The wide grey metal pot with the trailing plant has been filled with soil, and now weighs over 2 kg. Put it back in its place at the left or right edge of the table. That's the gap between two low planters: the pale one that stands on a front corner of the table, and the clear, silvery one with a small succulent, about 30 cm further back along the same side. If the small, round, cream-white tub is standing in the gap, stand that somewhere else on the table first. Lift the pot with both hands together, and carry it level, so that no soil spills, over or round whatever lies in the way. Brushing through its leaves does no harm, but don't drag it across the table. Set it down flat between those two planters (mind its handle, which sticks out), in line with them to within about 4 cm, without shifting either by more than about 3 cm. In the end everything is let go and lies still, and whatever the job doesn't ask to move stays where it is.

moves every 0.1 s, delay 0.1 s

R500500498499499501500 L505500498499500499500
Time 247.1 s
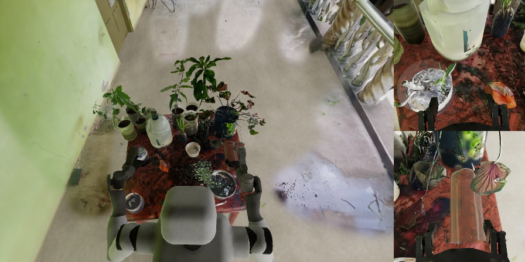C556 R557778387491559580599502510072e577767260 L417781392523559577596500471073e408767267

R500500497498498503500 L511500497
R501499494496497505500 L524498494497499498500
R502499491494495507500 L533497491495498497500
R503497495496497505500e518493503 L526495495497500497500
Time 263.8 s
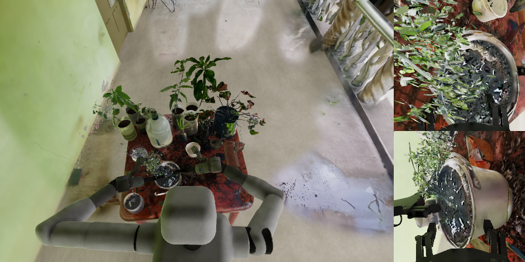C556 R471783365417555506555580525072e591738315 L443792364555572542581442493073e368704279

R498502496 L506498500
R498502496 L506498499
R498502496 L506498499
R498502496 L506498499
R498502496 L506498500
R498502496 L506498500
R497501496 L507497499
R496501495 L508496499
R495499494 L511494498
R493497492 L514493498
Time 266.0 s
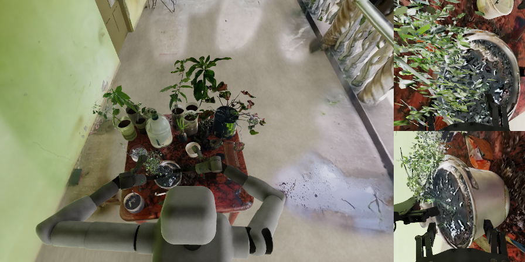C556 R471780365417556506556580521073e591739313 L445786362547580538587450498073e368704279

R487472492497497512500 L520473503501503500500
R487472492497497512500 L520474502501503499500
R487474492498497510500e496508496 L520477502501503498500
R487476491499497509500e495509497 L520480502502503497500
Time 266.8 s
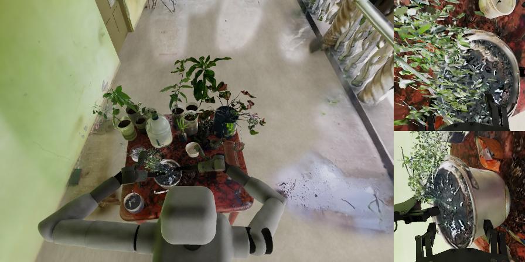C556 R472776365412548504548586517073e592741311 L445780363540585536590457500073e368705281

R485480491500497506500 L519487502503503494500
R485480491500497506500 L519487502503503494500
R485480490500497506500 L519487501502503494500
R485480490500496506500 L519488500502503495500
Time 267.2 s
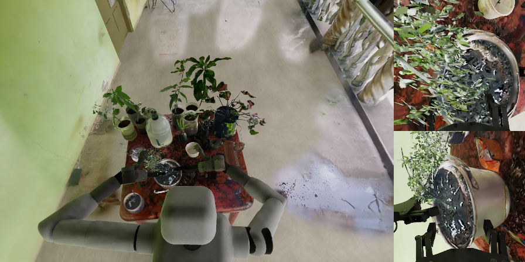C556 R472776365412548504548586517073e592741311 L445780363540584536590457499073e368705281

R485480490500496506500 L519488500502503495500
R484480490500497506500 L518488501502503494500
R482480490500497506500 L516488501502503494500
R478480490500498506500 L512488502502504495500
R474480489500499506500 L508488502501505495500
R469479489500500506500 L504488504502506495500
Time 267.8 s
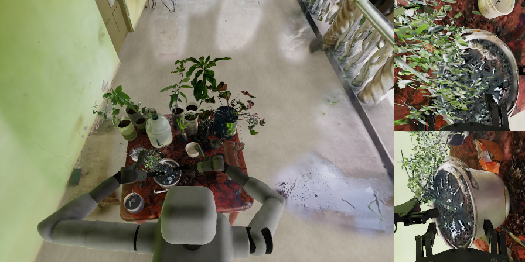C556 R471776366413548506549586516073e591742311 L444780363541584535590457498073e368704281

R466478488500500506500 L501487507502506495500
R462478487500500507500e479516500 L497487507502507494500
R459478486500501507500e476519499 L495487508502508494500
R459477486500501507500 L495488508502507494500
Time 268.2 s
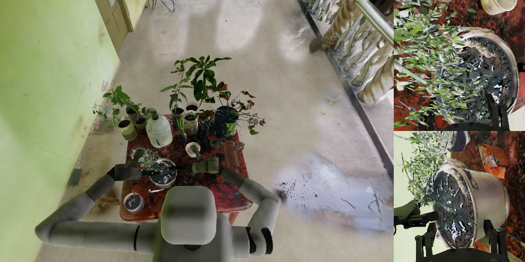C556 R464776367414549512550586513073e586746311 L436780364543585532590457492073e368703279

R460476487501500507500 L497487508502507494500
R459476487501500507500 L496486508502507494500
R458476486501501507500 L496487507501507494500
R459476486501501507500e473513499 L497487507501507494500
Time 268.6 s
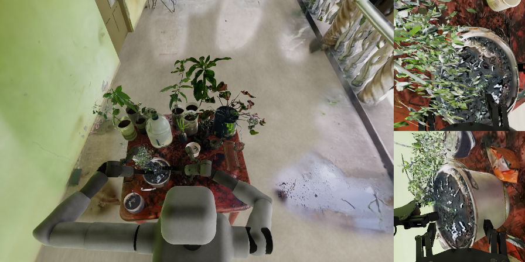C556 R454776367415549518551586509073e579750311 L427780366545585528589458485073e367702278

R460476486501501507500e473513499 L498487507502507494500
R460476487501501507500 L499487509502507493500
R460476488501501506500 L499487509501507493500
R460478488501501506500 L499488508501507493500
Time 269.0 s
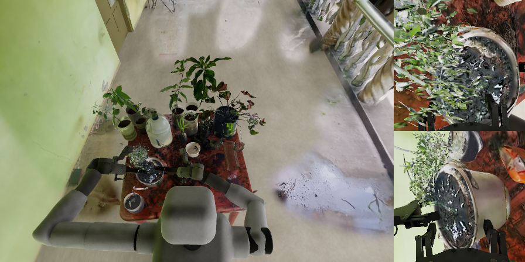C556 R444775366416548525551586505073e570754311 L417780368547585524588458479073e368703279

R461478488501501506500 L500487507502508493500
R462478488501501506500 L501487507502508493500
R462479488502501506500 L502487507501507493500
R462479489502501506500 L501487507501507493500
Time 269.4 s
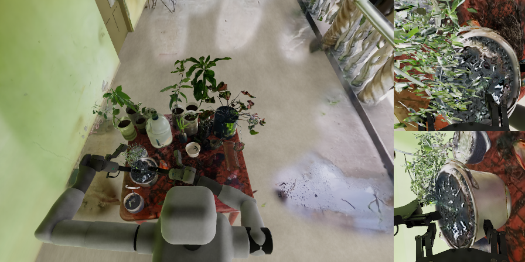C556 R435775366418548531551586502073e561756311 L407781369548585521586458472073e368704281

R462479488501501506500 L501487507501508493500
R463479489502501505500 L503488506501507492500
R465479489502500505500 L504488506502506492500
R473480489502498505500 L512488504501504492500
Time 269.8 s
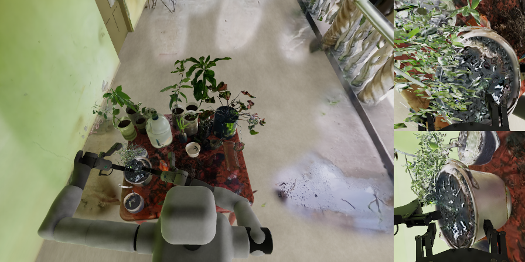C556 R425775365420548536551586499073e553757311 L398780371549585517585458467073e368705283

R476481490502497505500e490493509 L515490504501504493500
R476483491502498505500e491491511 L514492503501505493500
R477481492503497505500 L515491503501504492500
R480481493503497505500 L517492503501503492500
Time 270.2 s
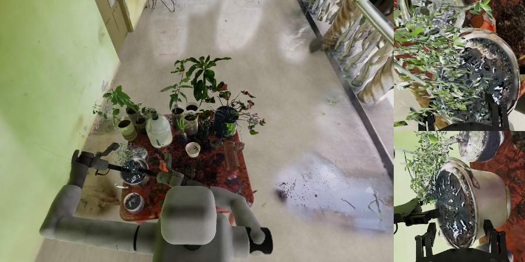C556 R421776364421548537551586497073e549756313 L394781371549585516584458466073e368706284

R481482494503497506500 L518493503502504493500
R481482493503497506500 L519493502501504493500
R483484493502497505500e496492509 L520495501501503493500
R484485493502497505500e497492509 L521497501501503493500
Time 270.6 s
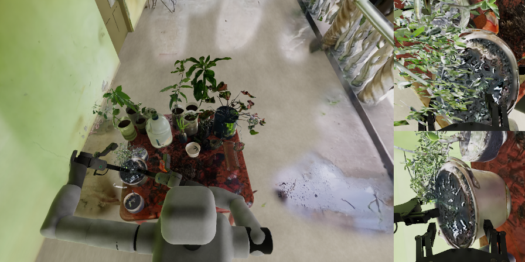C556 R419778364420548537550586497073e548755313 L392782371550585517584458466073e369706285

R486481494504496505500 L523494501501503493500
R487479495503497505500 L524492501500503493500
R487479495503497505500 L524493501500503493500
R487479496503497505500 L524493501501504493500
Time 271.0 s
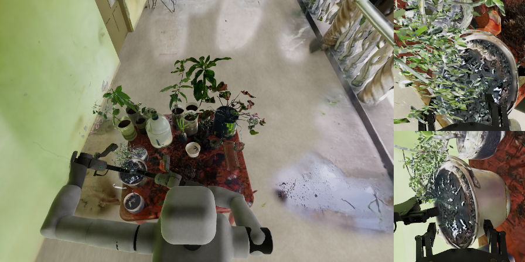C556 R418779363420548537551586497073e548754315 L391784371549585517584458466073e369707285

R487478496503497505500e498494507 L524492501501504493500
R487477495503497506500e498494507 L524491501501503493500
R487476495504497506500 L524490501500503493500
R487476495503497506500 L524490501500503493500
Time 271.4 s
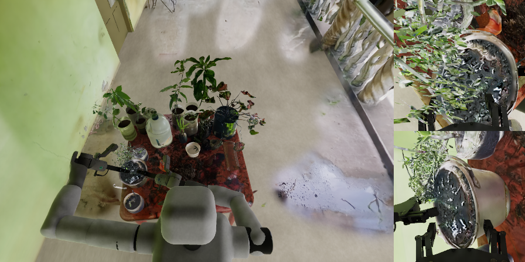C556 R418780363420548536551586497073e548753316 L391784371549585517584458466073e369707285

R487475496503497505500 L524490502501504492500
R487475496503497506500 L524489502501504492500
R487475496503497506500 L524490502501503493500
R487476496503498506500 L524490501501503493500
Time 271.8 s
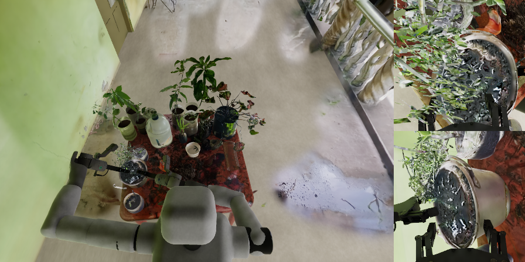C556 R418780363420548536551586497073e548753316 L391784371550585517584458466073e369707285

R487476496503498505500 L524490501501504493500
R487475495503497506500 L523490501501504493500
R486476495503497506500 L523490500500503493500
R486475495503497506500 L523490501500503493500
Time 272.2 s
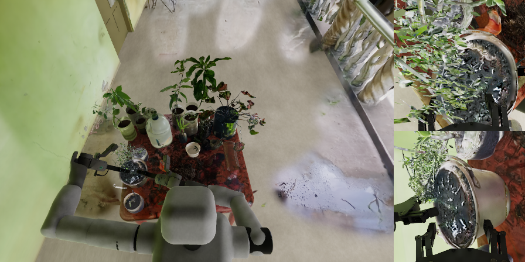C556 R418780363421548537551586497073e548753316 L391784371550585517584458465073e369707285

R487475495503497506500 L523490501501503493500
R487475495503497506500 L523490501501504493500
R486475495503497506500 L523490501501504493500
R486475495503497506500 L523490501501503493500
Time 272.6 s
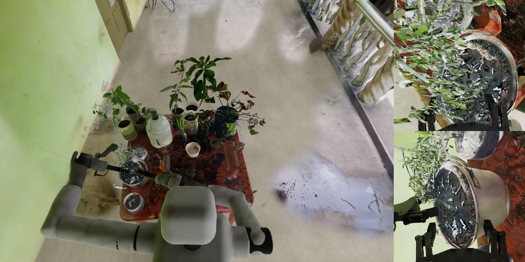C556 R418780363420548536551586497073e548753316 L391785371550585517584458465073e369707285

R487475495503498506500 L523490501501503493500
R487475495503498506500 L523490501501503493500
R486475495503497506500 L523490501500503493500
R486475495503497506500 L523490501500503493500
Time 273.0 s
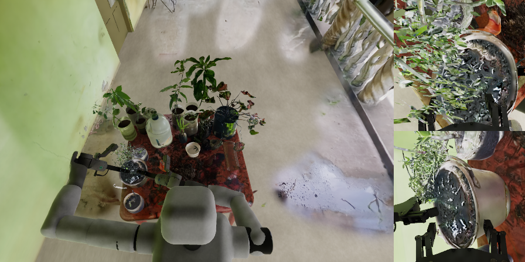C556 R418780363421548537551586497073e548753316 L391784371550585517584458465073e369707285

R486475495503497506500 L523490501501503493500
R486475495503497506500 L523490501501504493500
R486475495503497506500 L523490501501504493500
R487478495503497506500 L523492501501503493500
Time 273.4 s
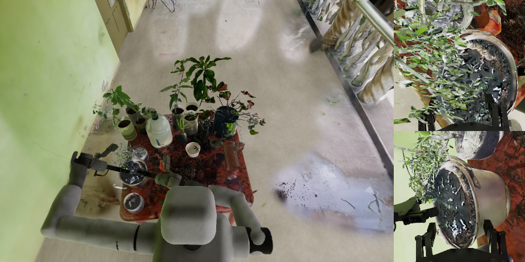C556 R418780363421548537551586497073e548753316 L391785371550585517584458466073e369707285

R487480495503497506500 L523494501501503493500
R488485494503497506500 L522498500500503493500
R488488493502497505500 L521502499500503493500
R489491493502498505500 L520503499500503493500
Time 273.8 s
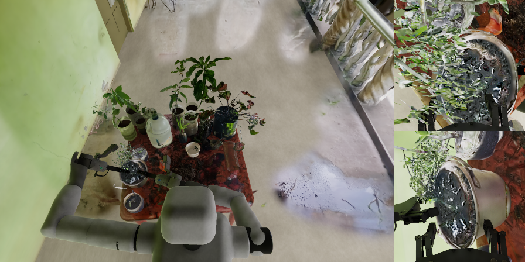C556 R418782363420548537551586498073e549753315 L391786371550585517584458465073e369707285

R489491494502498505500 L519503499500503494500
R491491495502498505500e501496504 L516501500501503494500
R493491496503497505500e502496505 L514500501501503494500
R495490498504497504500 L509497502500502494500
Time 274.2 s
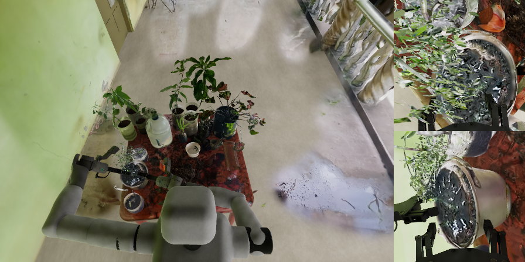C556 R419786362420547536550587497073e549754315 L391790370551584516583457464073e369708286

R498493500503498504500 L506497501500502495500
R501498500502499503500 L502498502501501496500
R503503500 L499498502501501497500
R507501498 L495497503
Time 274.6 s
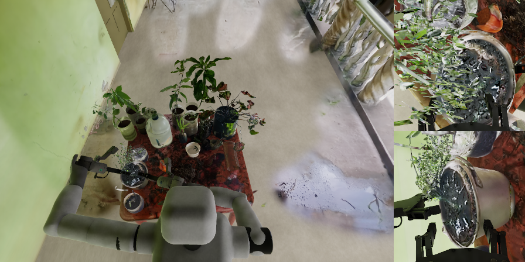C556 R419785362417543536546589500073e552754315 L391790371555582516580453463073e369709287

R510500496 L491496504
R512489495 L490487504
R513479495 L491479503
R516472495 L491473503
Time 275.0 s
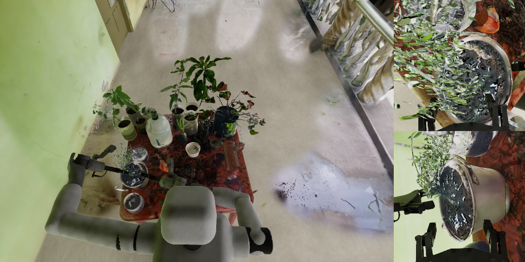C556 R423783361417543536546589500072e556754315 L389786371556581515579452462073e369709288

R518470496 L491471504
R523472495 L489473505
R526473493 L487476505
R522480494 L488481505
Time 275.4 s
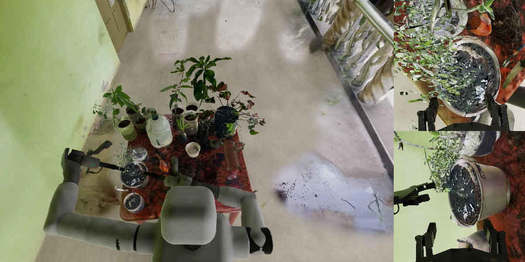C556 R432772358417543536546589500072e564753315 L386776372556581515579452462073e369707288

R516484496 L492486505
R509492499 L495493502
R503496501 L497497501
R500498501 L498499500
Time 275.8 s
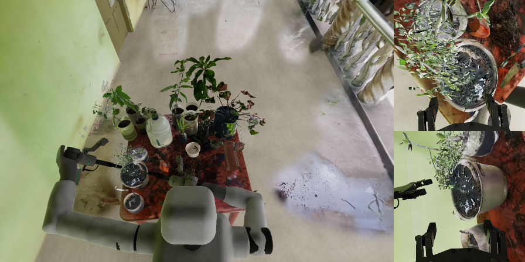C556 R437768356417543536546589500072e570752314 L383771373556581516580453462073e369704289

R500498501
R500499501
hold
hold
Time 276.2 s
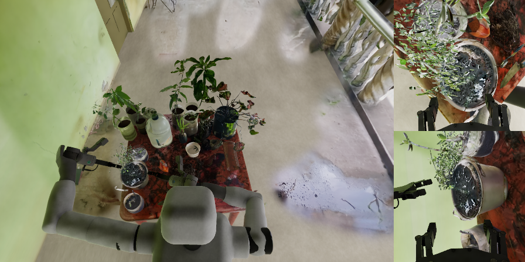C556 R437768356417543536546589500072e570751314 L383771373556581516580453462073e369704289

hold
hold
hold
hold
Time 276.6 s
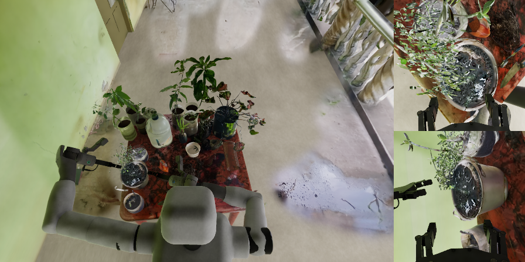C556 R437767356417543536546589501072e570751314 L383771373556581516580453463073e369704289

hold
hold
hold
hold
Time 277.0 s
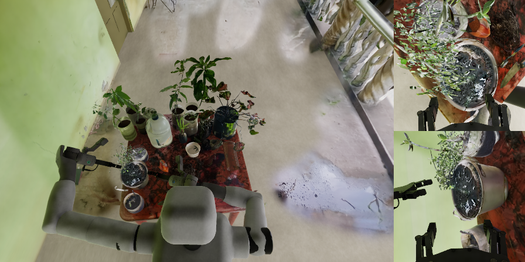C556 R437767356417543536546589501072e570751314 L383771373556581516580453463073e369704289

hold
hold
hold
hold
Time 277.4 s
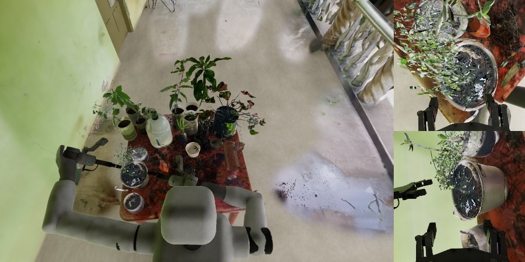C556 R437767356417543536546589501072e570751314 L383771373556581516580453463073e369704289

done
